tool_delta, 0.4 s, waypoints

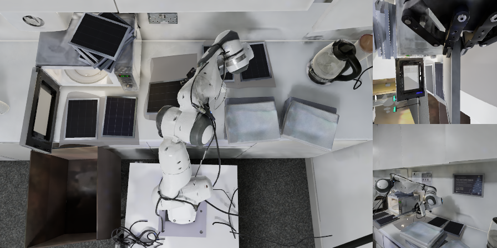R 10 1237 520, -87 38 -33, 42 91 -5, 15. Camera 1410, 2 97 25, 100 -2 0

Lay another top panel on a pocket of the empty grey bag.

R508522506491491496486
